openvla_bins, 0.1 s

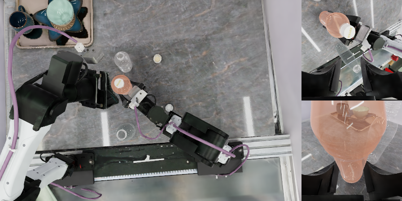R -106 -55 855, -76 -65 6, 65 -76 2, 54. L -127 -9 668, 51 -15 85, 86 15 -49, 45. Camera 931, -1 -6 -100

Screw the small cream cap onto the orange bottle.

128 128 128 127 128 128 41 129 129 126 127 135 128 136
